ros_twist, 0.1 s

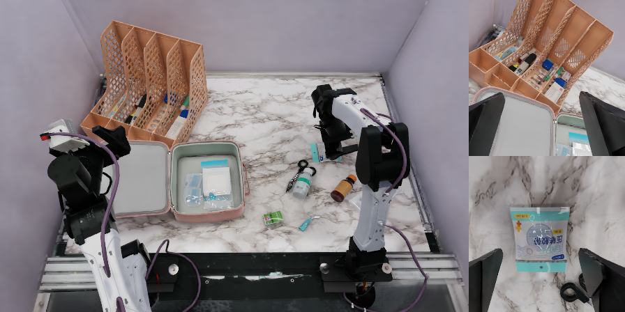R 396 -295 57, 1 -50 -87, -100 -2 0, 88. L 267 361 310, 99 12 -6, 13 -91 40, 89. Camera -172 50 968, 50 -1 -87, -1 -100 1

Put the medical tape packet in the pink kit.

right_twist: {linear: {x: 0.003, y: 0.003, z: -0.058}, angular: {x: 0.00, y: 0.00, z: 0.00}}
right_gripper: {position: 0.089}
left_twist: {linear: {x: 0.000, y: 0.000, z: 0.000}, angular: {x: 0.00, y: 0.00, z: 0.00}}
left_gripper: {position: 0.089}
